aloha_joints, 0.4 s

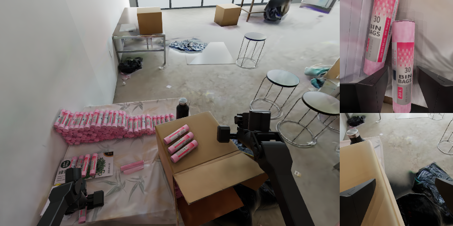R joints -1 69 76 -44 0 1, 356 -292 295, 80 -2 -60, -3 -100 -1, 86. L joints 21 62 29 -49 -11 6, 147 374 20, 7 22 -97, 27 -94 -20, 37. Camera -61 -25 819, 71 1 -71, 0 -100 -1
[0.359, 1.087, 0.514, -0.853, -0.184, 0.105, 0.43, -0.017, 1.212, 1.335, -0.766, 0.001, 0.015, 1.00]

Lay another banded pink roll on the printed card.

[0.358, 1.087, 0.512, -0.852, -0.186, 0.103, 0.17, -0.017, 1.212, 1.335, -0.766, 0.001, 0.015, 1.00]
